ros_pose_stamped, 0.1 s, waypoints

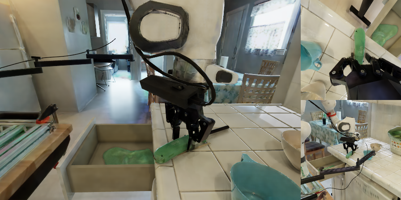R 519 94 21, -1 0 -100, -55 83 1, 53. Camera 424 -229 263, 2 93 -36, 100 -1 1
pose: {position: {x: 0.5195, y: 0.0938, z: 0.0206}, orientation: {x: 0.289, y: -0.957, z: -0.001, w: 0.006}}
gripper: {position: 0.0530}

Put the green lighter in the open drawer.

pose: {position: {x: 0.5204, y: 0.0938, z: 0.0207}, orientation: {x: 0.295, y: -0.955, z: 0.002, w: 0.001}}
gripper: {position: 0.0210}
